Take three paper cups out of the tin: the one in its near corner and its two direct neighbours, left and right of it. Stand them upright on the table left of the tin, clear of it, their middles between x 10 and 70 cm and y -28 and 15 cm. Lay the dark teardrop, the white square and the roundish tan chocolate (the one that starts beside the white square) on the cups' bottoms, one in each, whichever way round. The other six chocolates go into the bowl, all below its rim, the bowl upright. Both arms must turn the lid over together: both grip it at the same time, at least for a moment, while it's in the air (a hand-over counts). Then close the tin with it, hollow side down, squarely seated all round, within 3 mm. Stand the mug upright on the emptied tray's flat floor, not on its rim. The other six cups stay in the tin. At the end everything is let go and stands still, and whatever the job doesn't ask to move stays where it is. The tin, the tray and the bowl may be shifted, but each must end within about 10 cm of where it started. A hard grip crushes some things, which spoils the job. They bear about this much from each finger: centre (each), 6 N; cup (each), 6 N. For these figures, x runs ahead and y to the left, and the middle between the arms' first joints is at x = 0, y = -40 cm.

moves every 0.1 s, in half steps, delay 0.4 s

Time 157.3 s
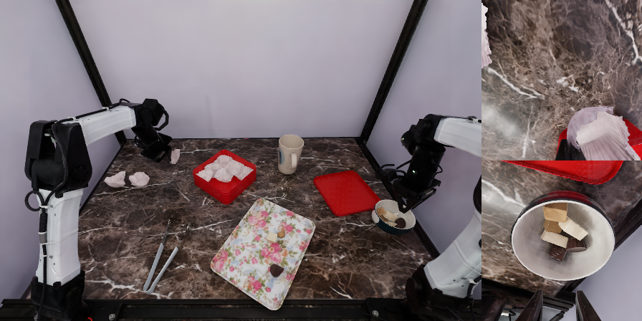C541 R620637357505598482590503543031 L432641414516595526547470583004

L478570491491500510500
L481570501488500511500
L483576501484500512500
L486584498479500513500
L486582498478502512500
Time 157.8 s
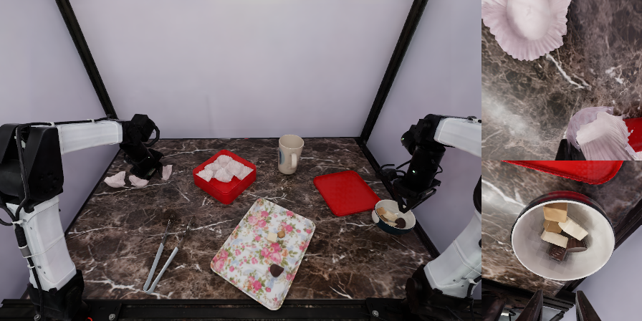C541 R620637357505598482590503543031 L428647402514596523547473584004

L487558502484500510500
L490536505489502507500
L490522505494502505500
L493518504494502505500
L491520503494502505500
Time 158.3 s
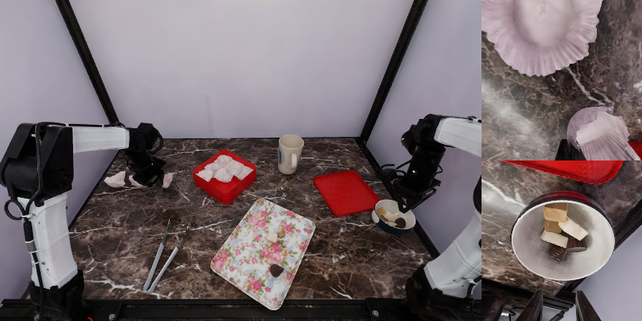C541 R620637357505598482590503543031 L427657401510598516547481586004

L491520503494502505500
L491520501494502505500
L492518498494500505500
L495510496
hold
hold
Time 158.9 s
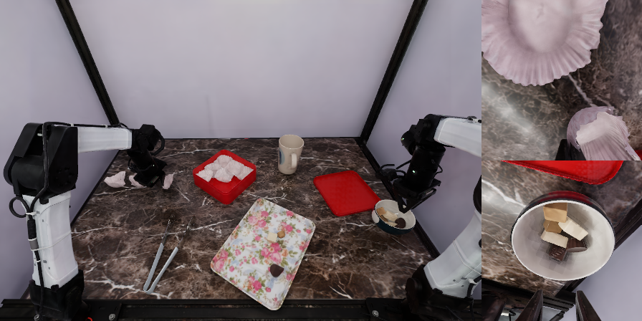C541 R620637357505598482590503543031 L427658402509598516548482586004

hold
hold
hold
L500500500499500498515
L500500500501500498515
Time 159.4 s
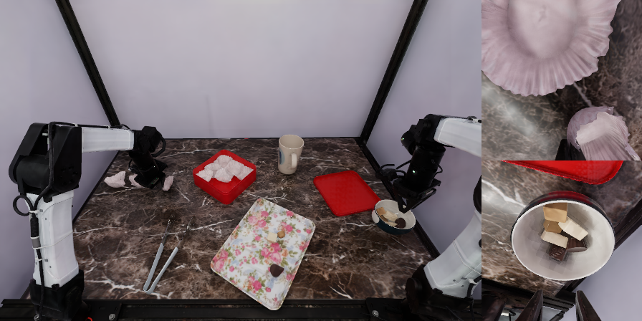C541 R620637357505598482590503543031 L426660402508599514549484586004

L500500500501500498510
hold
hold
hold
L497476482494500500500
L491452468489500501500
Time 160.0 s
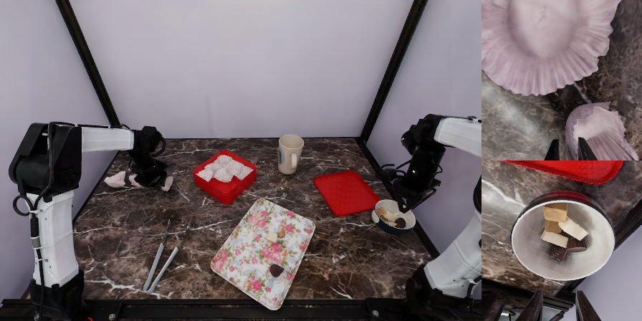C541 R620637357505598482590503543031 L426660402508599514549484586018

L492422470496504501500
L494392479502508499500
L527386479519536499500
L560394474532564499500
L599420449537592503506
L630446424536610507506
L647464415537616509508
L652468421539614508500
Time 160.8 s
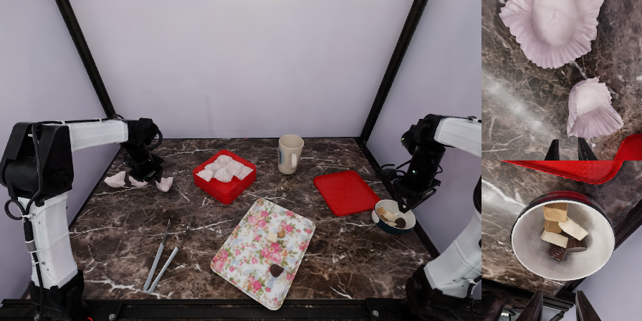C541 R620637357505598482590503543031 L426646399508599515557483580018

L658472427540608506506
L665474431540602506500
L668480436540604506500
L668488436542608506500
L668494442540608506500
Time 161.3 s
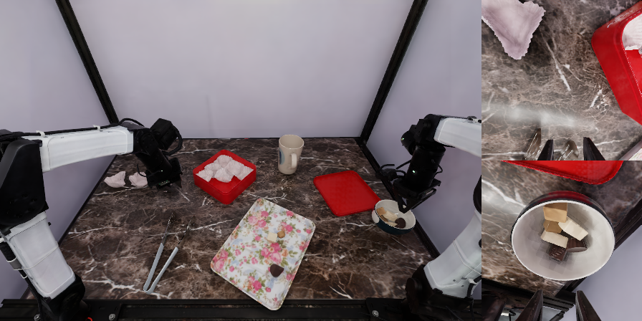C541 R620637357505598482590503543031 L451640382517596522593477527028

L675502447540608506500
L683502449539604503500
L683502447537600501500
L675500449534590500500
L667500453530584499500
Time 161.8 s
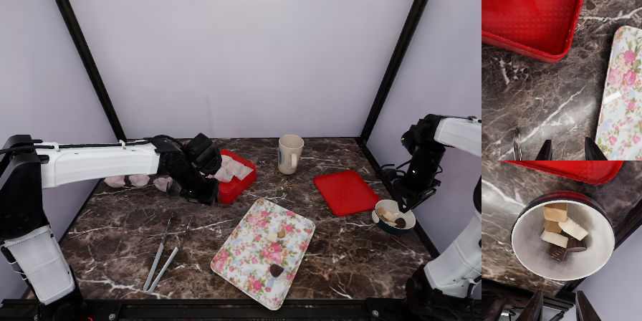C541 R620637357505598482590503543031 L482639366530593522589482458030

L636498464522562496500
L609496471516546496500
L561496479509528497500
L531494487505516497500
L514494490503508497500
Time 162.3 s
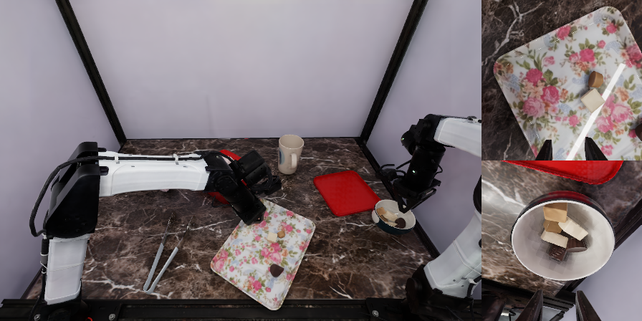C541 R620637357505598482590503543031 L519642354540590517546496411030

L513494491501504496500
L512492493
L512492493
L512492493
L512492493
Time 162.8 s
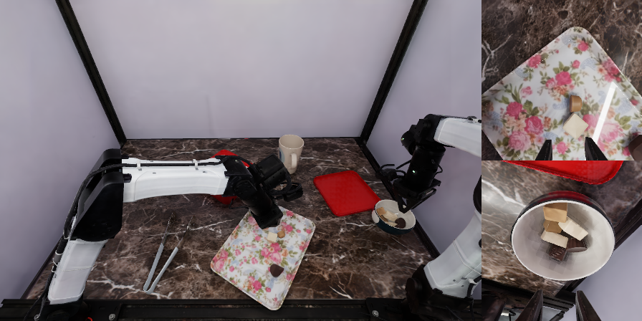C541 R620637357505598482590503543031 L525643353541590516537500407030

L512492495
L511492499
L508494502
L505496504
hold
hold
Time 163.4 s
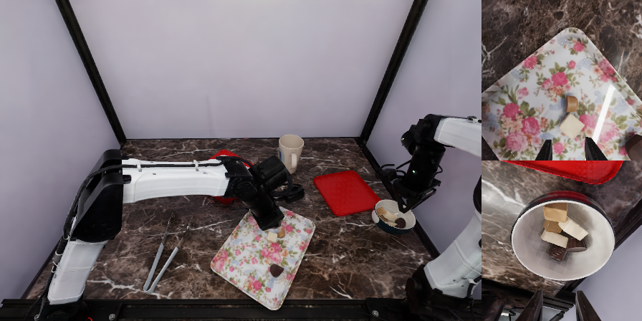C541 R620637357505598482590503543031 L525642352542589516536500407030

hold
hold
L509524499498502508500
L518544495498504514500
L526562496498506514500
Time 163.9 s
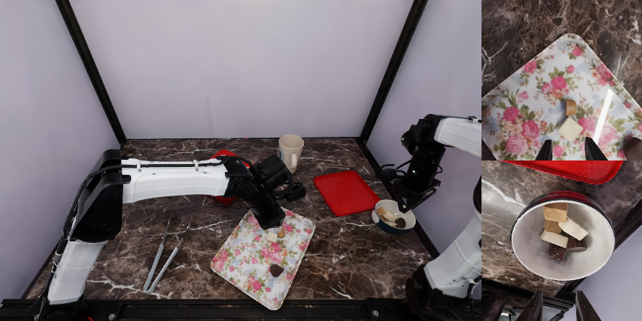C541 R620637357505598482590503543031 L526641352543589516535500406030

L520576489497506516500
L507574490498504514500
L504562495500502508500
L501554498
L500552500501502504500
L494548498500502506500
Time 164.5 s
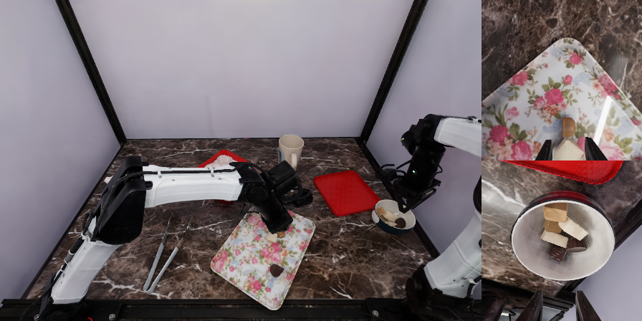C541 R620637357505598482590503543031 L532649352541590514534500406030

L487546494499502510500
L485536493497502510500
L485524493498500508500
L485522493500500506500
L485522493500500506500
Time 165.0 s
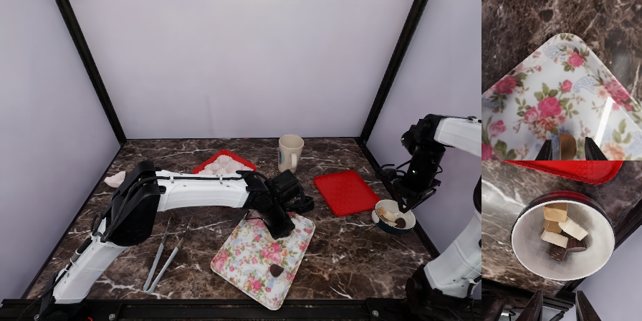C541 R620637357505598482590503543031 L534656352541590514533500406030

L485522493498500506500
L489514495
L496504499
hold
hold
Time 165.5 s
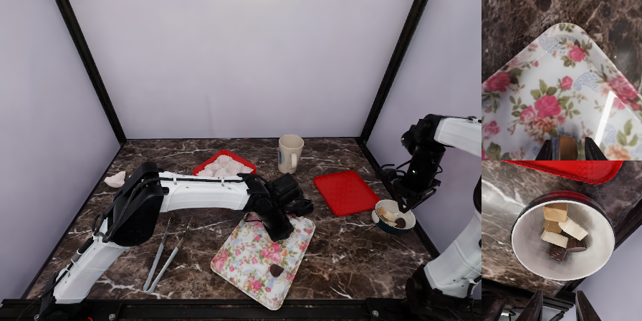C541 R620637357505598482590503543031 L533659352539591513533500406030

hold
L498500499499500502478
L498500499499500502478
L498500499499500502486
L500500500500500500494
L500500500499500502494
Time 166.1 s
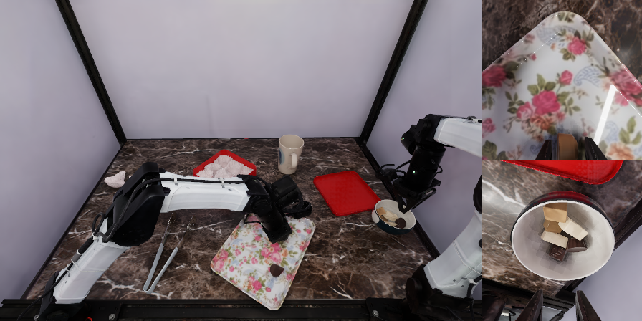C541 R620637357505598482590503543031 L532660352538592513533500406023

L500500500500500500494
L504474501504500495490
L510446503505500489490
L506410508508498481490
L502374513510498474490
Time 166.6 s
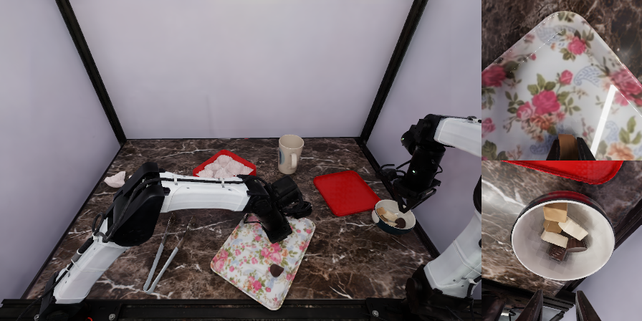C541 R620637357505598482590503543031 L532660352538592513533500406016

L455374532507486477490
L410382554505474483490
L368412571501464490490
L343440590497456495490
L334458592494454498490
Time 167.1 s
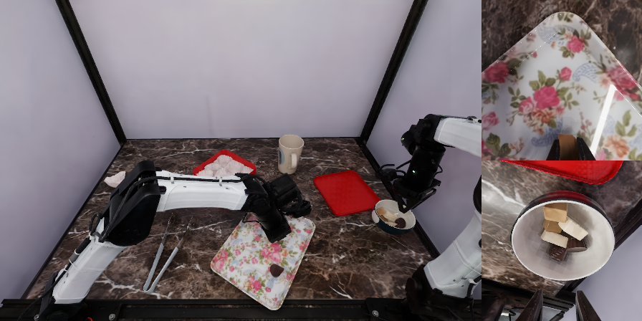C541 R620637357505598482590503543031 L530654351540591514533500406016

L335462583496456499490
L339460576496458499490
L334460571496460499490
L333464568496460501490
L328470563493462502490
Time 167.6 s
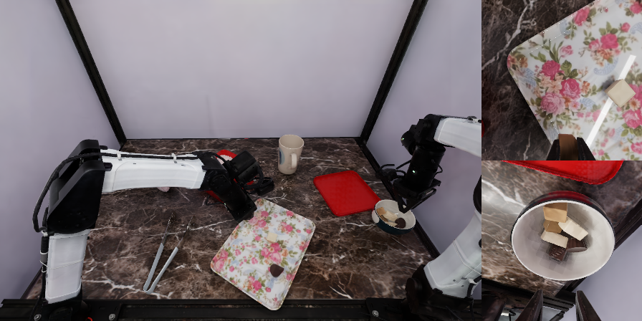C541 R620637357505598482590503543031 L501646364534592520553499415016

L328476556493464504490
L327482552493466504490
L329484548493462504490
L327486546493460502490
L328488544495454503490
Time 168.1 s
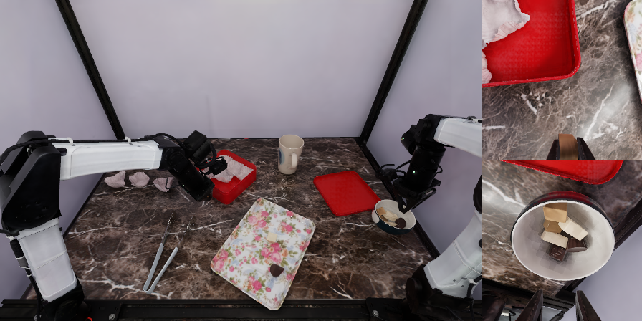C541 R620637357505598482590503543031 L468643379524594524575498433016

L326490541496452501490
L327492539496448501490
L327492539495448503490
L329494540495446503490
L329496546495446503490
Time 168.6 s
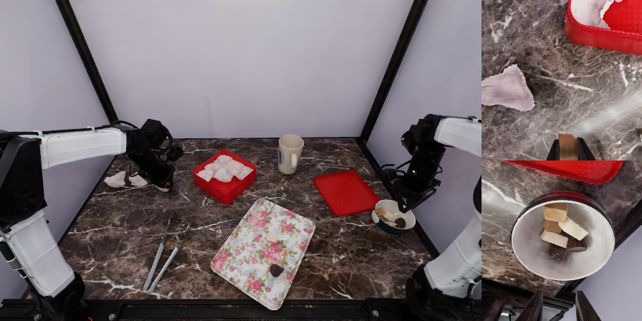C541 R620637357505598482590503543031 L434643391513596525591498459016

L335500546497448503490
L344502540497450503490
L374500531497460503490
L401494529499468504490
L440492517501480502490
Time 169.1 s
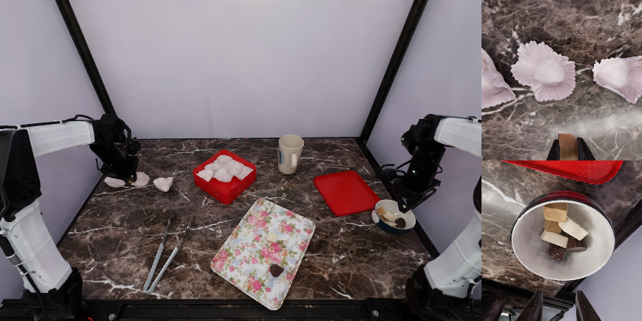C541 R620637357505598482590503543031 L400644399504597524600498493016

L466490508501486502490
L483490501502490501490
L487488502502492501490
L487488502501492502490
L487488502501494502490
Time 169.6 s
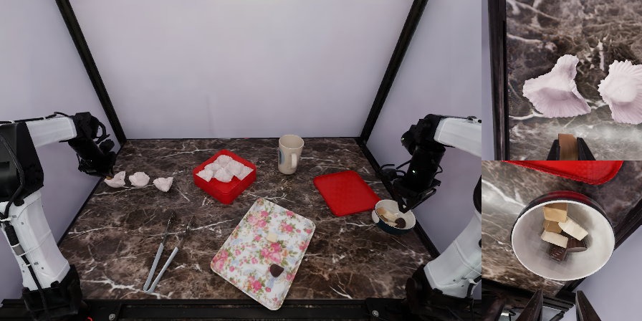C541 R620637357505598482590503543031 L383645404498597523600500510016

L489490503501494502490
L491492503
L494496500
L496498501
L496498499
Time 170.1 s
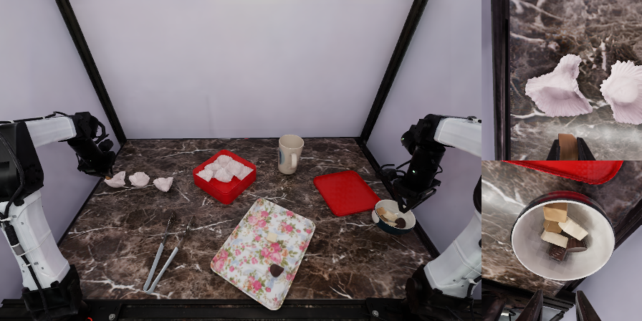C541 R620637357505598482590503543031 L383645404498597523599500511016

hold
hold
hold
hold
hold
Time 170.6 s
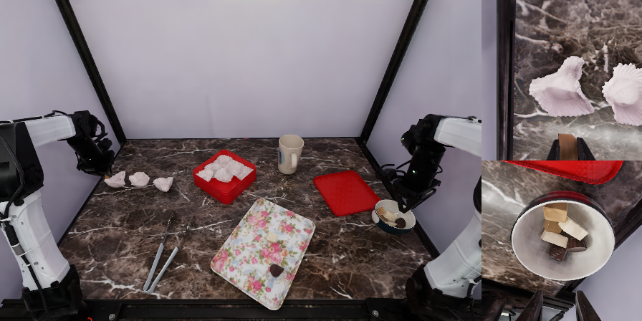C541 R620637357505598482590503543031 L382644404497597523599500513016

L497510522
L493520544502500499490
L493536558
L493552556502500499490
L497558539
L500554527
L502552515504502499490
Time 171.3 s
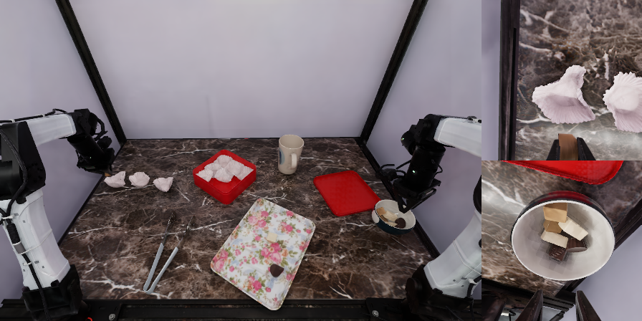C541 R620637357505598482590503543031 L381644408496597524599501513016

L504558501500502500490
L507554492
L507546490
L506532494
L506524494
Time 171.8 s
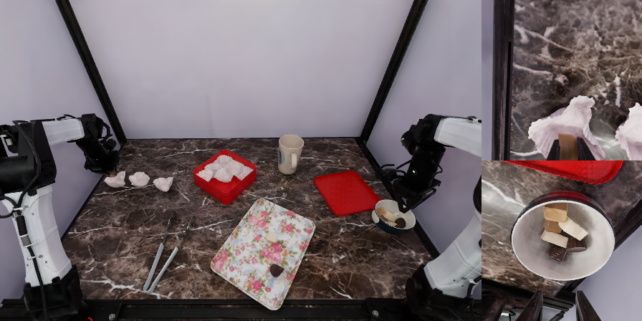C541 R620637357505598482590503543031 L380653414496597525599501513016

L507524492
L507524492
L507522492
L504514495
L503508497
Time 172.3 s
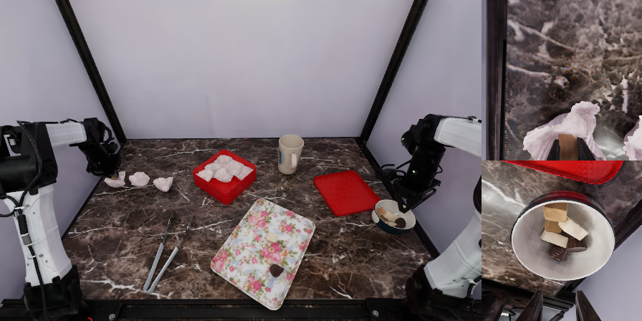C541 R620637357505598482590503543031 L380656414496597525599501513016

hold
hold
hold
hold
L500500500501500498514
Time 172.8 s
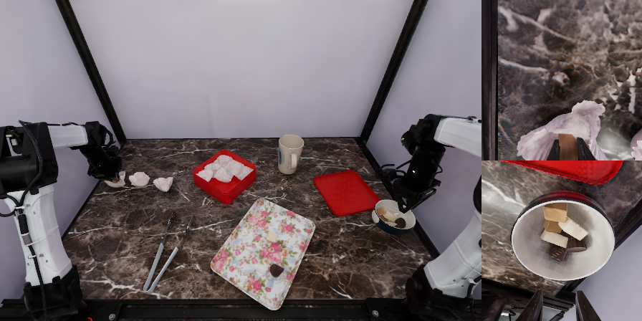C541 R620637357505598482590503543031 L380659412496597523599500513015

L500500500500500500506
hold
hold
hold
hold
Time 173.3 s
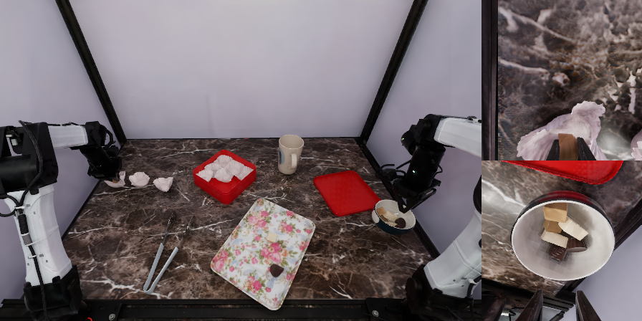C541 R620637357505598482590503543031 L380659413496597523599500513021

hold
L502476488494500498500
L504454478490500497500
L510414482494502498500
L515374498502506501500
L559372497513530504500
L605382486521556506500
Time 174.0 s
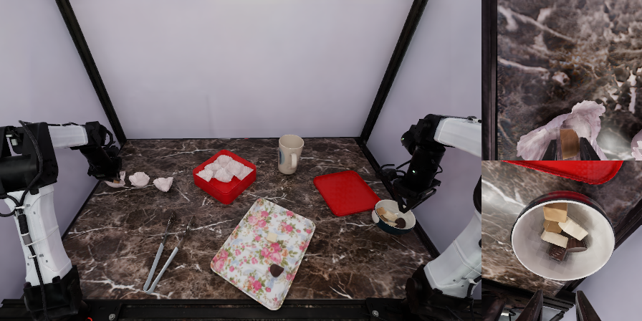C541 R620637357505598482590503543031 L380659412497598522599500513022

L653410459519574506507
L672438442515582507507
L671456441513580504509
L666464442513578504500
L666464444516576503506
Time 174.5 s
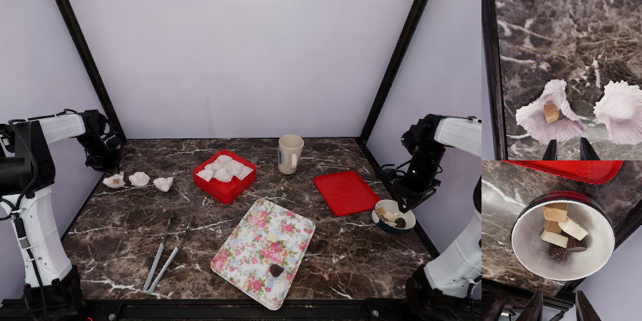C541 R620637357505598482590503543031 L391644408499597523600503495023

L666464444516574501500
L666466442516572501506
L665472439516568501505
L664478435515568500500
L661482432515568500500
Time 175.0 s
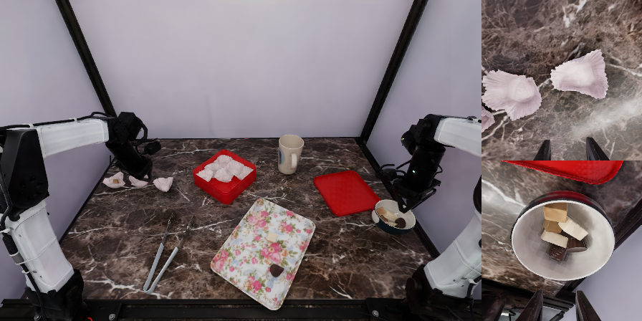C541 R620637357505598482590503543031 L421642396507597524588506452033

L657484431515568500500
L655490430515568500500
L657498431514568502500
L658504433511566503500
L661504438512566502500
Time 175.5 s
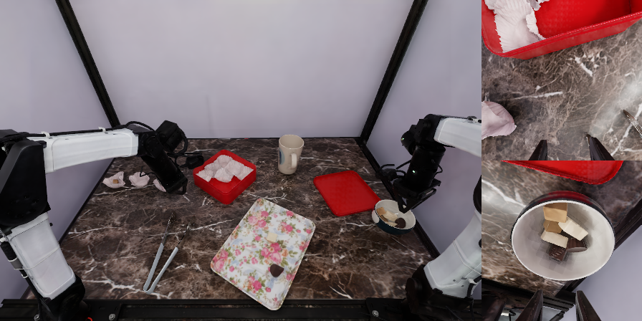C541 R620637357505598482590503543031 L454641382517596523557510418039

L663500439513564500500
L660500436513564500500
L659502431510564501500
L648502432510560503500
L636502433507556504500
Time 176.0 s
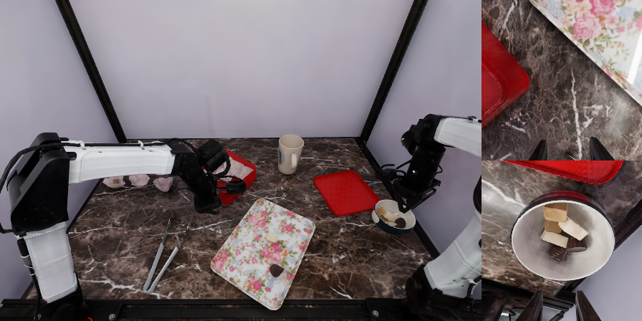C541 R620637357505598482590503543031 L484645365523596517516513402039

L608498447506542502500
L586494459504532499500
L544490478504518499500
L520484489502510499500
L506482494
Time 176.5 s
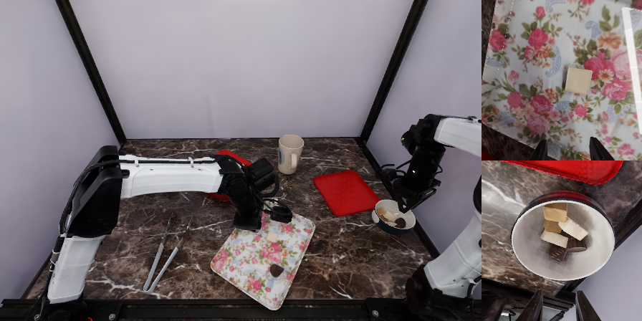C541 R620637357505598482590503543031 L515649353528595512478518404039

L506482495
L507480496
L507482496
L507482496
L507486496
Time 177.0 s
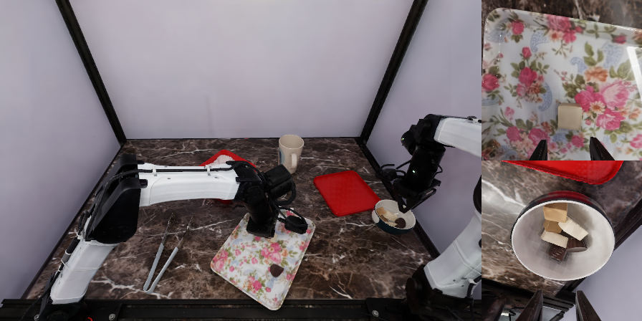C541 R620637357505598482590503543031 L522650349529595510469519407039

L504492495
L503494497
L502494501
L501494502
L501496502
